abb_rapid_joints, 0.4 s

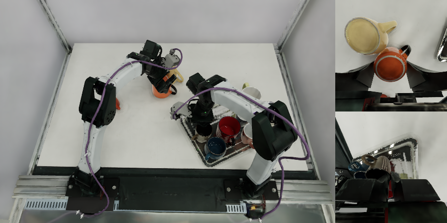R joints 35 100 75 -63 -13 -61, 247 -126 78, -9 20 -98, 99 11 -7, 7. L joints -25 128 107 -37 19 27, 465 49 60, 29 -48 -83, -85 -52 1, 91. Camera -182 -6 940, 49 3 -87, 2 -100 -2
T_ROB_R: MoveAbsJ [34.6,99.6,74.6,-63.1,-12.6,-61.2], vmax, fine, tool0;
T_ROB_R: g_MoveTo 7.0;
T_ROB_L: MoveAbsJ [-24.8,128.4,107.0,-36.7,18.8,26.7], vmax, fine, tool0;
T_ROB_L: g_MoveTo 90.6;

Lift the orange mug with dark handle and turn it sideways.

T_ROB_R: MoveAbsJ [34.5,99.2,73.9,-60.8,-12.3,-60.7], vmax, fine, tool0;
T_ROB_R: g_MoveTo 0.0;
T_ROB_L: MoveAbsJ [-25.0,128.6,105.4,-35.9,17.7,26.0], vmax, fine, tool0;
T_ROB_L: g_MoveTo 50.2;
